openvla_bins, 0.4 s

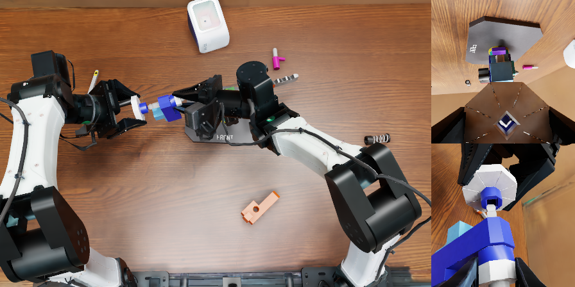R -79 -95 793, -95 -12 29, -7 -82 -56, 27. L -169 -73 788, 70 -5 71, -27 -94 20, 57. Camera 896, 0 -31 -95

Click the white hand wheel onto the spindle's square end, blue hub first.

128 128 128 128 128 128 0 131 127 128 128 128 129 42
